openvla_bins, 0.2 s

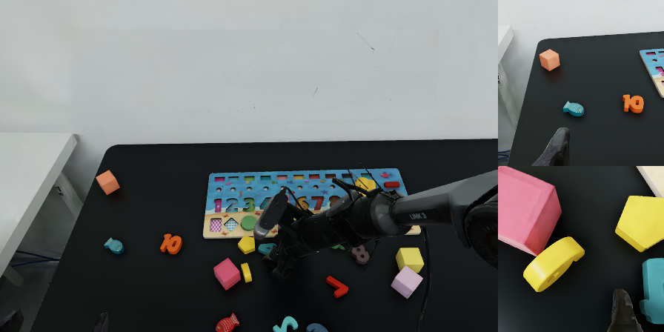R 49 163 697, -45 40 79, 45 -66 59, 41. L -228 189 427, 6 -47 88, 100 4 -4, 100. Camera 642, -5 -68 -73

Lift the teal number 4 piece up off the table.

125 127 130 128 128 128 104 128 128 128 128 128 128 255
